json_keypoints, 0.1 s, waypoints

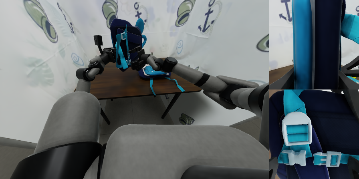R 567 88 200, 53 82 -21, 11 18 98, 89. L 573 169 258, 77 -60 21, -63 -76 16, 44. Base. Camera 62 62 426, 69 0 -72, 1 -100 0
{"right": {"points": [503.7, -10.4, 225.3, 560.9, 78.3, 146.3, 573.3, 98.1, 253.1]}, "left": {"points": [479.9, 241.0, 232.4, 552.5, 145.0, 262.9, 592.8, 193.4, 252.4]}, "base": [0.0, 0.0, 0.000]}

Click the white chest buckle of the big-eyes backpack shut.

{"right": {"points": [505.5, -10.2, 223.6, 564.0, 80.3, 155.3, 574.2, 96.1, 240.1]}, "left": {"points": [479.8, 241.2, 233.4, 566.3, 161.5, 259.2, 579.0, 176.9, 256.1]}, "base": [0.0, 0.0, 0.001]}
